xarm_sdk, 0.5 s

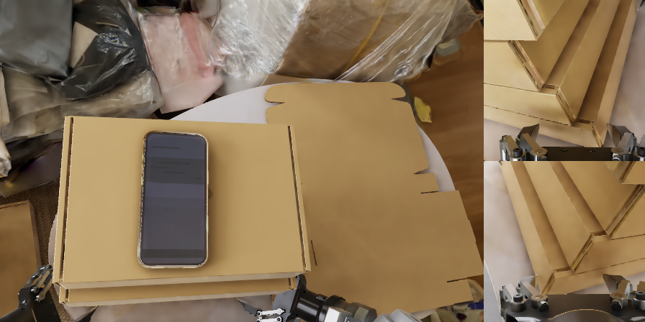R 220 -3 31, 44 59 -68, 90 -36 27, 80. L 226 284 32, 43 -60 -67, -90 -34 -27, 82. Camera 158 211 858, 33 -25 -91, -9 -97 23
right.set_servo_cartesian([219.7, -2.6, 31.5, 158.6, -43.3, 83.4])
right.set_gripper_position(773)
left.set_servo_cartesian([226.4, 283.7, 32.4, -158.4, -43.7, -84.6])
left.set_gripper_position(792)

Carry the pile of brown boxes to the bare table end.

right.set_servo_cartesian([220.9, -1.9, 32.2, 158.5, -43.1, 83.5])
right.set_gripper_position(758)
left.set_servo_cartesian([227.9, 284.4, 31.2, -158.3, -43.6, -84.7])
left.set_gripper_position(757)
